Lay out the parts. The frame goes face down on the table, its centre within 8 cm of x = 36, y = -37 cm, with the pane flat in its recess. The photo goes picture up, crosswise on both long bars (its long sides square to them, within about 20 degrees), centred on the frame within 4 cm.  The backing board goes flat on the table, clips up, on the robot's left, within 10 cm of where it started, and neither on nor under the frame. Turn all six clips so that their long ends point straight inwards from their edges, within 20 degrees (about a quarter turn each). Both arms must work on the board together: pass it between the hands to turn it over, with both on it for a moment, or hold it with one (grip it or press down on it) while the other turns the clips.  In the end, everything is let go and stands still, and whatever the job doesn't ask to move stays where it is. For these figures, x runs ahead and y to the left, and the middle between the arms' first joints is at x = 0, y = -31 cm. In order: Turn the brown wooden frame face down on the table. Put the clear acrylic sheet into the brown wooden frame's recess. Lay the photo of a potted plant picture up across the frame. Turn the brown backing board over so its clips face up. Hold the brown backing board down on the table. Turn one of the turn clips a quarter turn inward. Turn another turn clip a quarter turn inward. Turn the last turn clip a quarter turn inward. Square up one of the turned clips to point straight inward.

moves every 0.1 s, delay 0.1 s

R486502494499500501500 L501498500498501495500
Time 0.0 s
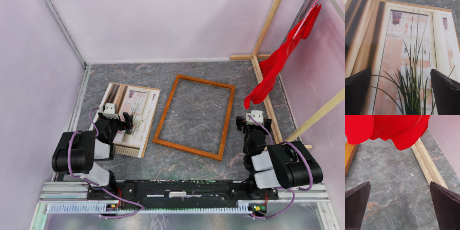C560 R588715370529507596593474474088 L433722381517523596598488486088

R472503489497500503500 L503496501496501489500
R462503484497501504500 L505493501495502485500
R461503489496503506500 L506486504496502482492
R466508495494507506500 L507482507497503480492
R470508503493509506500 L508482507497503480494
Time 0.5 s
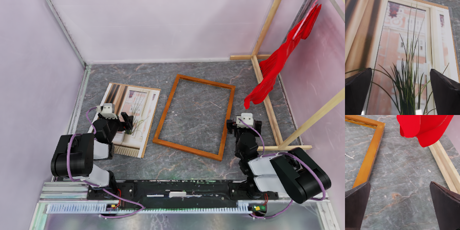C560 R574716367522510597595475481088 L434723380520528594596475487083

R465500513496509507494 L508484506496504480495
R462496518498508507494 L509484505496504480500
R461497518498508507500 L509482505497504480500
R459498518497507507500 L509480505497504480500
R458497518497506508500 L509480505497504480500
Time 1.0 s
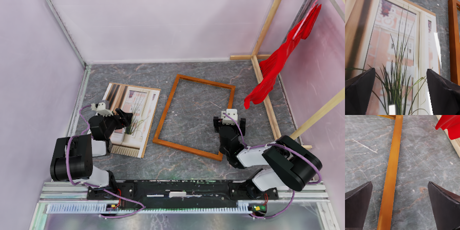C560 R558719371526520594595478479083 L436720381528530591587452489076

R457497518497506508500 L508479506497504480500
R457498517497505507494 L508479506497504480493
R456500516496505506494 L508479505497504480493
R457499515496505506500 L508480505497504480494
R456498516496505506500 L508481505497504480495
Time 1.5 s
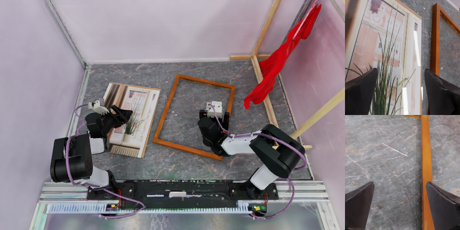C560 R543720377526527593596483478077 L437717381535529589575435492070

R456498515496505506500 L507482505496504480500
R456498515496505505500 L507484505496504480500
R456499514496505505494 L507484505495504480500
R456498514496504505494 L507485504495504480500
R457497513497504505495 L507483505496504480500
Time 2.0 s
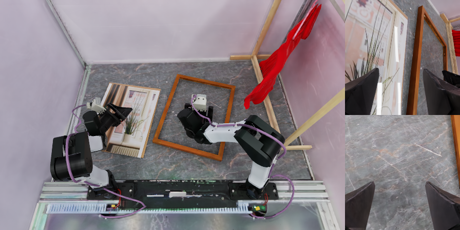C560 R526722384526535590597489477074 L439714382542526587559419496065

R457497513497504505500 L506482505497504480492
R455497513496504505500 L506481505497504480492
R455497512496503505500 L505479506498504481494
R455497512496503505494 L503480506501503486500
R455498510495502504494 L502482506503503491500
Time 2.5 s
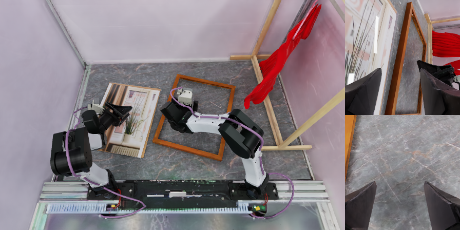C560 R509722391527541587596494474070 L441712382549524584539408504058

R456499509495501504495 L501485505504502495500
R467499505495501503500 L500487505504502498500
R473499502496500502500 L499488505504502499500
R477497501496500502500 L499489505504502500500
R475495503497500503500 L499490504504501500500
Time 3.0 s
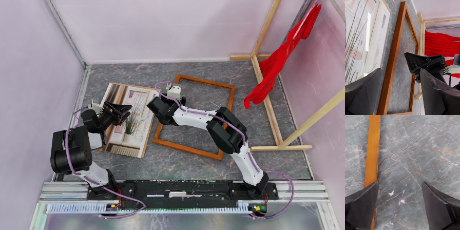C560 R497724396526546585596496472065 L441710383551521583533406504058

R475495502498500503500 L499494503503501500500
R479495500 L500498501
R482495499
R483495499499500501500
R483493500
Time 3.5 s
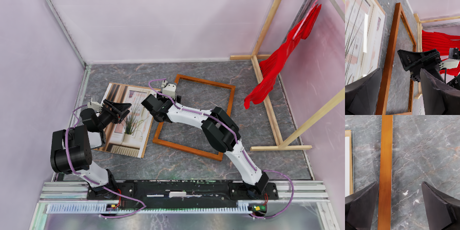C560 R491725398526549583596497472065 L441708384552518583533405500058

R483493500499500502500
R485493499
R487493498
R490493497
R491493497
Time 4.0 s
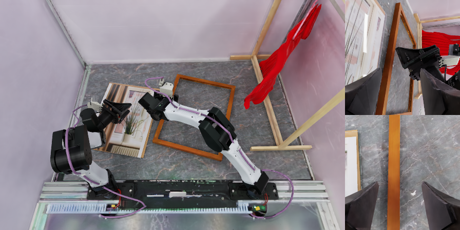C560 R488725399526551582596498471065 L441708384552518583533405500058

R491492497
R491492497
R491492498
R492493498
R495495499
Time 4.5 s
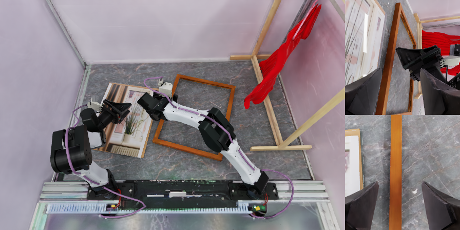C560 R487724399525551582596498472065 L441708384552518583533405500058

hold
hold
R502501501
R502500501
R502499501
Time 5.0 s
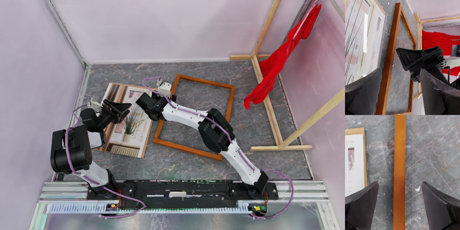C560 R486724398525551582596499472065 L441708384552518583533405500058

R501499501
R501499501
R501499501
R501499501
R501499501
R501499501
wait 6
R500510502
R499520502
R499527502
R501534501
R503533500
R503526500
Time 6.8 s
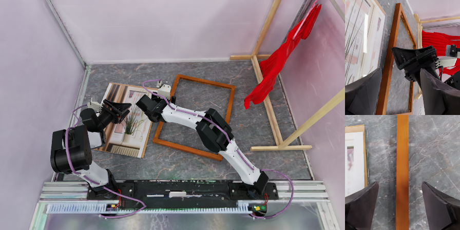C560 R485728399524550583596500472065 L441708384552518583533406500058

R502517500500500500475
R502511500500500500475
R503509499500500500482
R504508499
R504508499
